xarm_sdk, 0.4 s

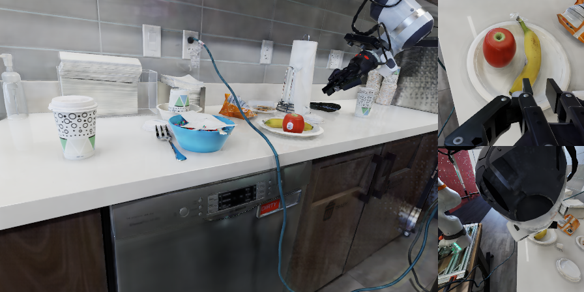R 511 -208 150, 52 50 -70, 76 -64 11, 23. Camera 254 735 247, 56 -75 -35, -78 -62 9
arm.set_servo_cartesian([511.3, -207.6, 150.0, 171.1, -45.3, 56.6])
arm.set_gripper_position(221)

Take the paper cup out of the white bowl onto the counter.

arm.set_servo_cartesian([537.1, -159.0, 174.6, 164.0, -34.7, 73.5])
arm.set_gripper_position(726)
